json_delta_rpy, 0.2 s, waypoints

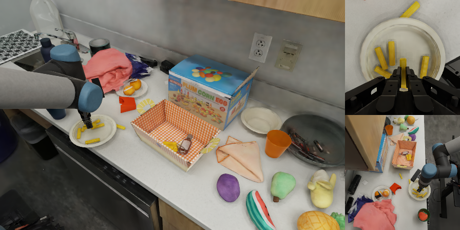R 429 214 60, 0 0 -100, -51 -86 0, 8. Camera 105 -404 672, 60 43 -68, 58 -82 0

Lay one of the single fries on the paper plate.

{"arm": {"position": {"x": -8.9, "y": 3.2, "z": -1.8}, "rotation": {"roll": 0.2, "pitch": -0.4, "yaw": -1.1}, "grip": 0.00}}
